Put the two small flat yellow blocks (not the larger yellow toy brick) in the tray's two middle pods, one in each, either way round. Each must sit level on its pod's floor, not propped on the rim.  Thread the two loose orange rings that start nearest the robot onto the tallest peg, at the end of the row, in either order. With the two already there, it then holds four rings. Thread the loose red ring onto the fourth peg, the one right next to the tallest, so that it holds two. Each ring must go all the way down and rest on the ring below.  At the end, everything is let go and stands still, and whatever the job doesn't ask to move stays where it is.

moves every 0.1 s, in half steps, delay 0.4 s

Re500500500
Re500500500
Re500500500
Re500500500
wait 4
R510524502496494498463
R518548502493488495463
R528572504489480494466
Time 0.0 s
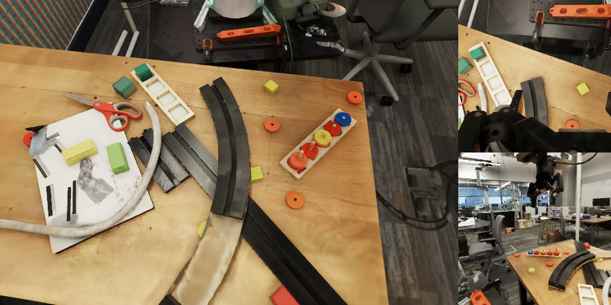C563 R507559363485594531598510518083e506472459

R535586509488474492476
R538586512486474491485
R539586516485474489495
R539584516484472488500
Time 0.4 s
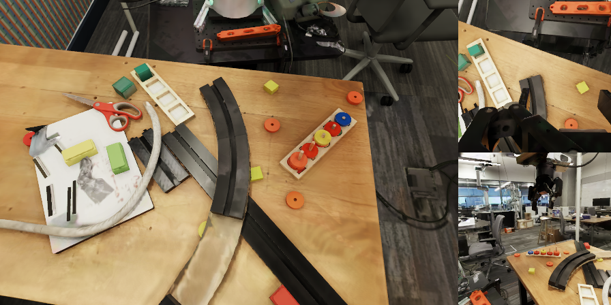C563 R508564362484595528597510521061e506472460

R539582516484472488500
R540582518484472488500
R540584518485472487500
R540584518485472487500
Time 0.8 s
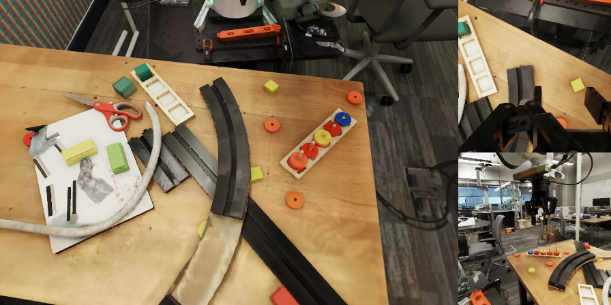C563 R513578362485597521594508533046e506472460

R539586513487472485500
R538588509487472485500
R535584506489474485500
R531580502492474485500
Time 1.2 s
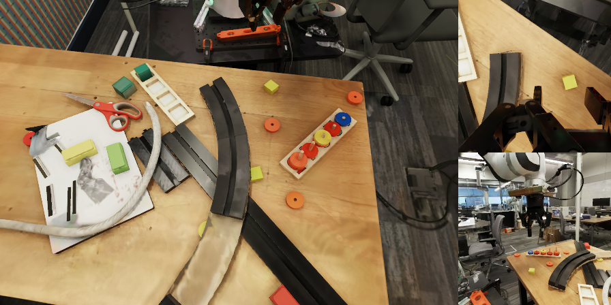C563 R518590363487598514590506543046e505472460

R527572497494478487500
R522562494494480487500
R517550492495484488500
R512542492496488490500
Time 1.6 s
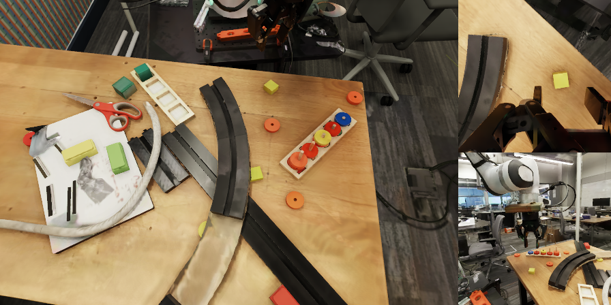C563 R523604365492600505583504556046e506471457

R509534492498490491500
R508528490497492494500
R508524490497492494500
R507522493497494494500
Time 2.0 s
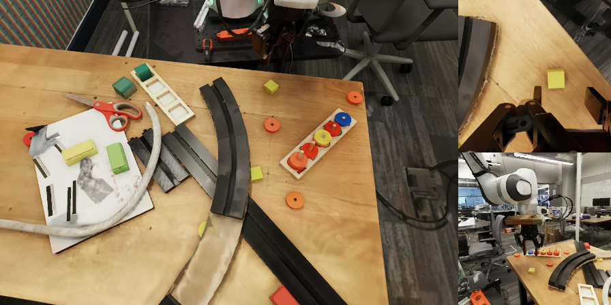C563 R526613364496600502578502563046e506471451

R507520493497494494500
R506520495497494494500
R506516495499494496500
R504510496
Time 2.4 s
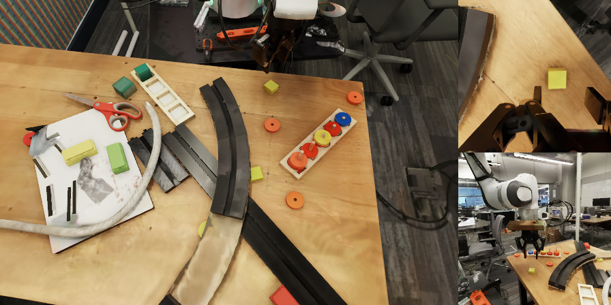C563 R526616363497600501576501565046e507471446

R503506497
R503502494
R503500494
R503500494
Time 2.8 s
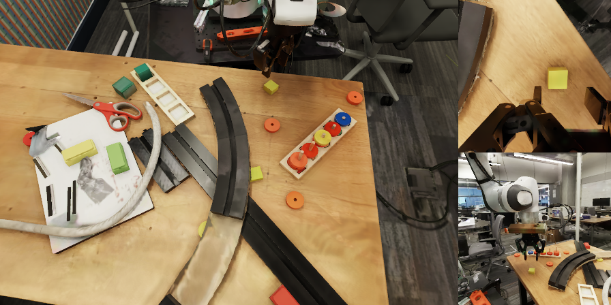C563 R527619363498600501575501567046e508471443

R502500496
hold
hold
hold
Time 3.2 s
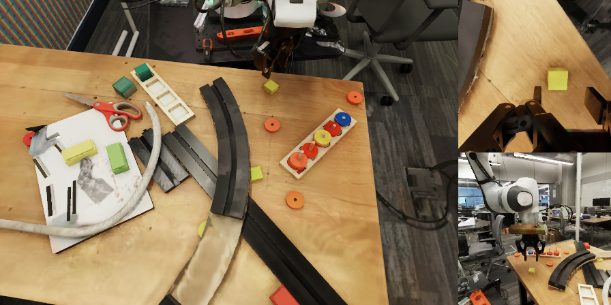C563 R527619363499600501574500567046e508471442

hold
R501514501500498500500
R503528503500496500500
R503540503
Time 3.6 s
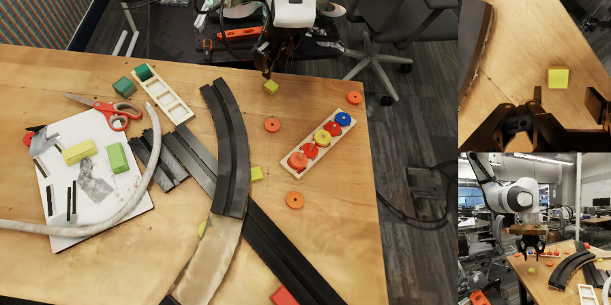C563 R527619363500600500574500567046e508472442

R501548504
R500538506
R498534504
R500530503
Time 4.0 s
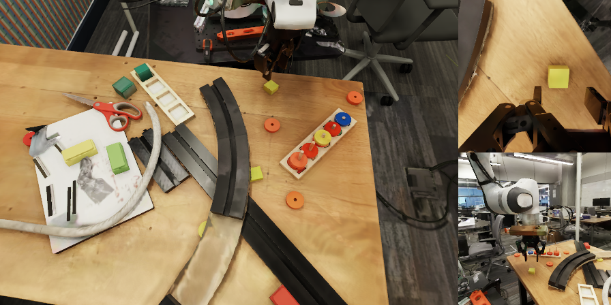C563 R527621362500600500573500568046e508472440

R500524500
R500524500
R500522500
R500518500
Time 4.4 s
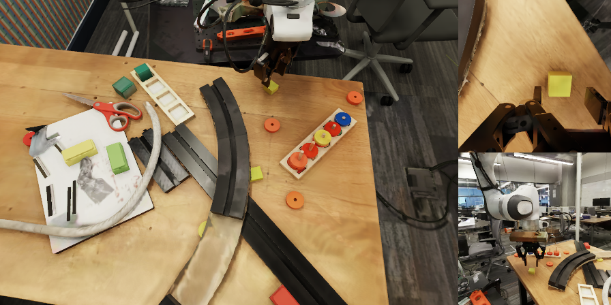C563 R527627363500600500573500569046e510473434

R500516500
R501516499
R500510497
R500506497
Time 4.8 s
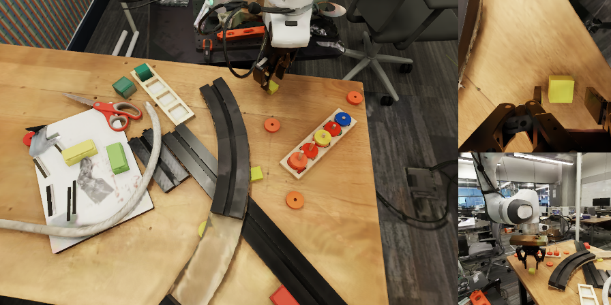C563 R527630363500600500573500569046e510474430

R500502497
R502500496
R502500496
R502500496
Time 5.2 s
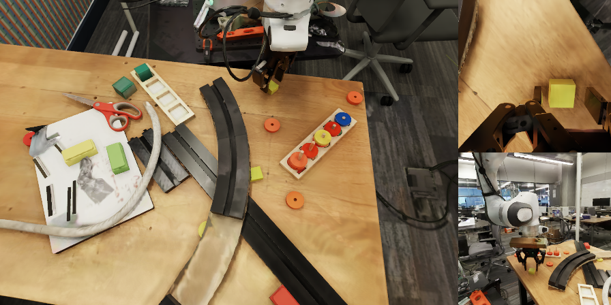C563 R527632363500600500573500569046e511474428

hold
hold
hold
hold
hold
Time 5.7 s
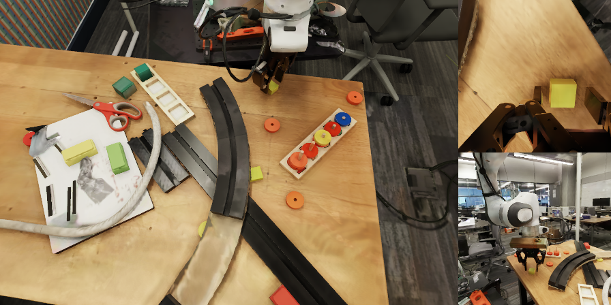C563 R527632363500600500573500569046e511475427

hold
R501500501500500500460
R501500501500500500460
R501500501500500500460
R501500501500500500467
R501500501500500500475
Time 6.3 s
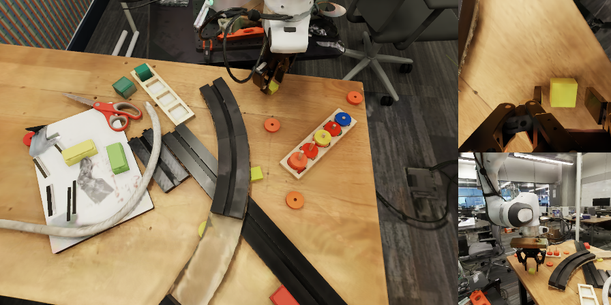C563 R527632363500600500573500569044e511475427

R500500503500500500475
R500500503500500500475
hold
hold
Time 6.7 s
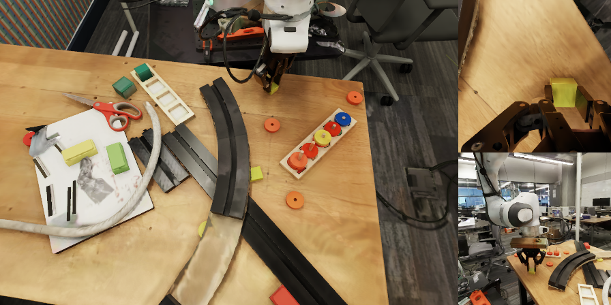C563 R527632363500600500573500569025e511475428

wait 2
R500472503
R500446503
R491404502
R482366501500502500490
R456370502
R429386505
R409410510497504500490
R395444515
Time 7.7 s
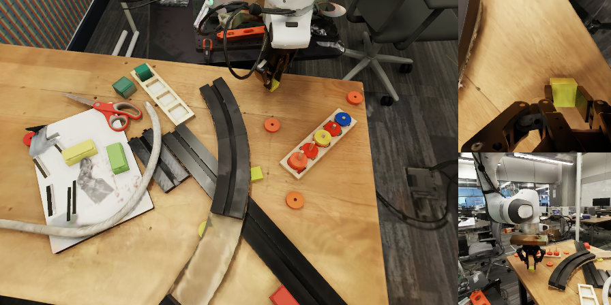C563 R527626363499600502573499569025e509473435

R389466520
R386482520
R414488518
R416490517500500503490
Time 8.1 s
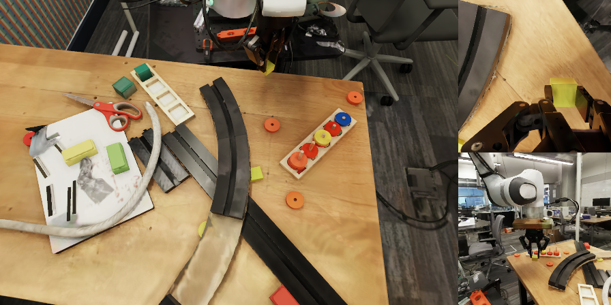C563 R518611361501600501574499567025e505471450

R411490516
R397490515500502503490
R416490514
R416490514
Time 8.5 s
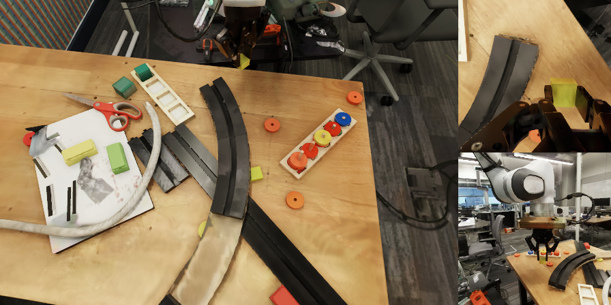C563 R505610362501600500575499566025e502471454

R412490513
R399488511
R416488509
R413488506500502503490
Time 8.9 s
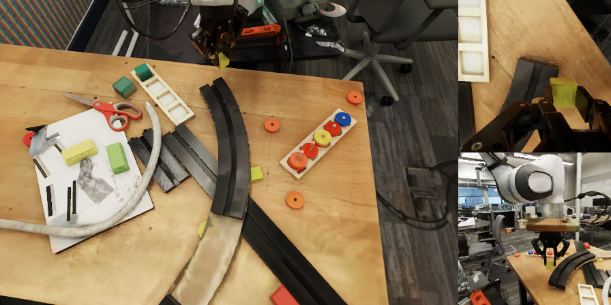C563 R494610363501600500576499565025e501471455

R408490505
R395492506
R412494504
R409506504
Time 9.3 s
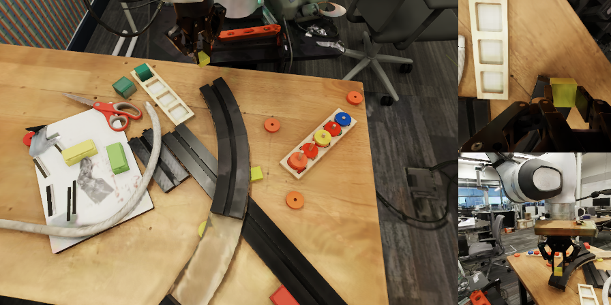C563 R483610365501600499576499565025e500471456

R406516501506500503490
R398524501506502503490
R404540495504502504490
R418548490
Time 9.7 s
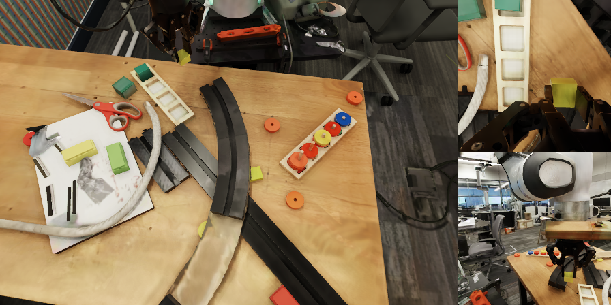C563 R472609365502600498577500564025e498472454

R438554488
R451548488
R464542487
R471534486
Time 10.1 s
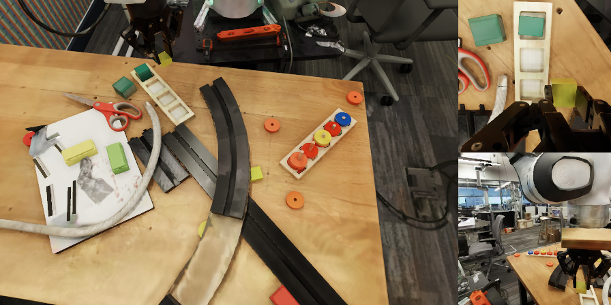C563 R461613366501600499577499564025e497472448

R478528488
R482524486
R484520488
R484520488
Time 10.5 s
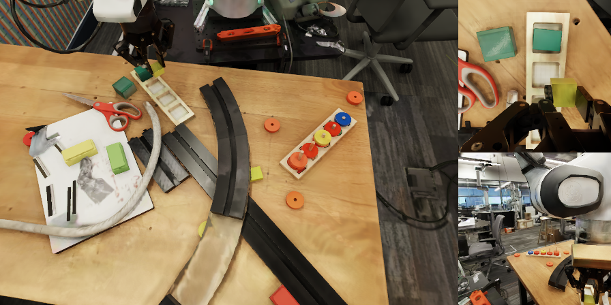C563 R457620365501600500577499564025e495473438

R484520488
R485516489
R488510489
R488504489
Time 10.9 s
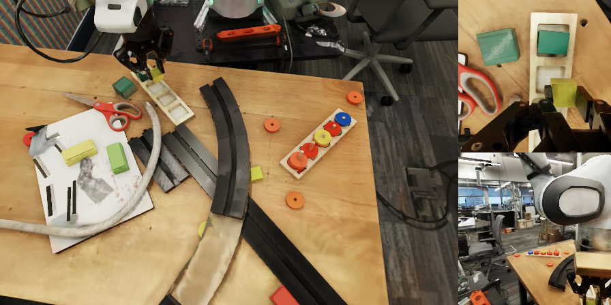C563 R456623364501600500577499564025e495474433

R491500490
R491500490
R492498491
R492500494
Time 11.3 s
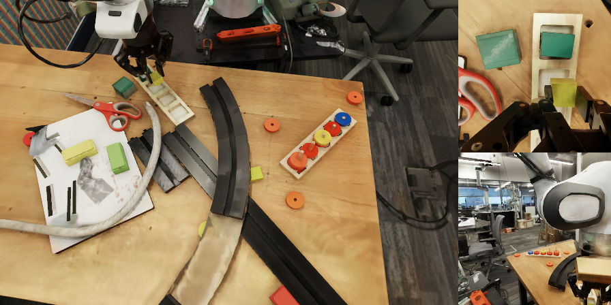C563 R455626364501600501577499564025e495474430

R493500495
R494500500
R496500501
hold
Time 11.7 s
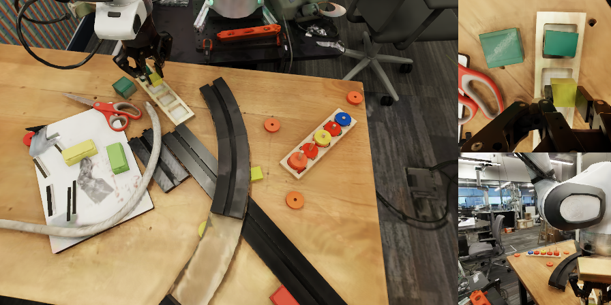C563 R455625363500600500577500564025e495475430

hold
hold
hold
R501506501
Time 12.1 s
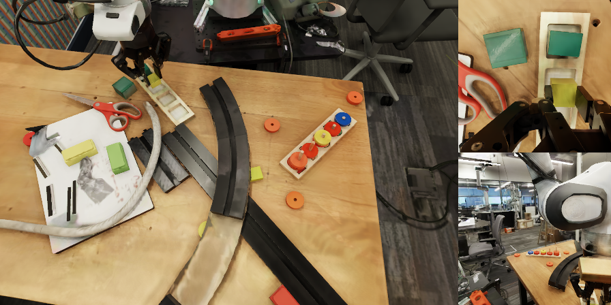C563 R454626363500600500577500564025e495475429

R501512501
R500516503
R501518501
R503514503
R503508500
R504504499
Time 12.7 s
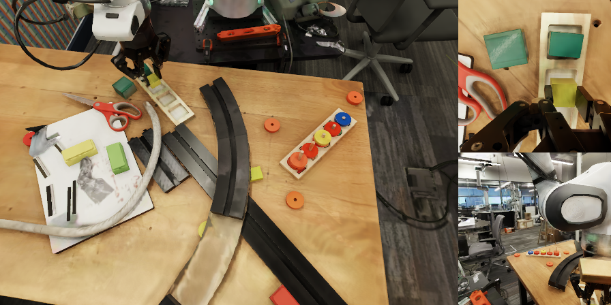C563 R454626363500600500577500564025e495475428

R504502499
R504500499
R504500499
R504500499
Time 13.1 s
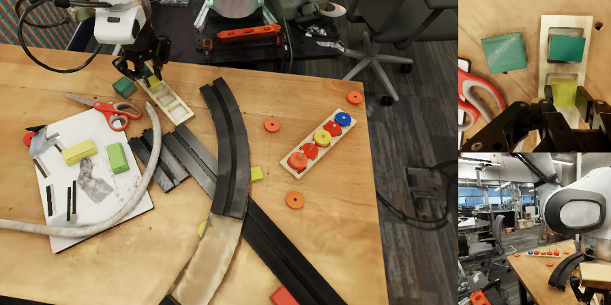C563 R454628363500600500577500564025e495475426

hold
hold
hold
hold
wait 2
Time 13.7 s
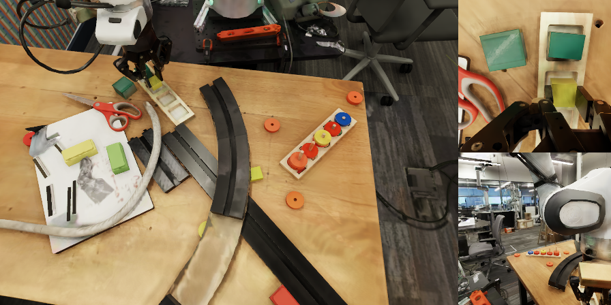C563 R454628363500600500577500564026e495475426

R497504503
R497506503
R499510501
R500510503
R500512503
R499512501
R499510501
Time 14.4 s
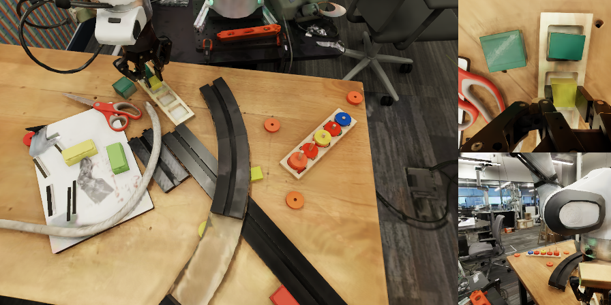C563 R454628363500600500578500563026e495476426

R499510501
R499508501500500500514
R497506500500500500514
R497504500500498500514
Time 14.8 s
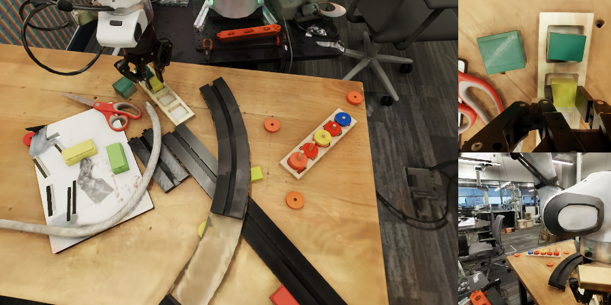C563 R454630363500600500578500563026e495476424

R497502500500498500508
hold
hold
R499474499500502500500
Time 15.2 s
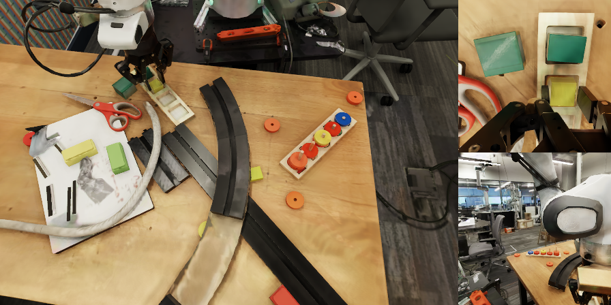C563 R454631363500600500578500562040e495476423

R499448499500504500500
R503422497499520499500
R510402499497538497500
R524396491496550496500
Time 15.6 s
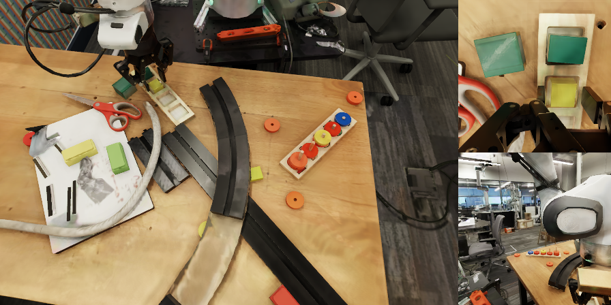C563 R454631363500600500578500563040e495476425

R537398488495554494500
R551414478496556496500
R562432470496556496500
R573454464497556497500
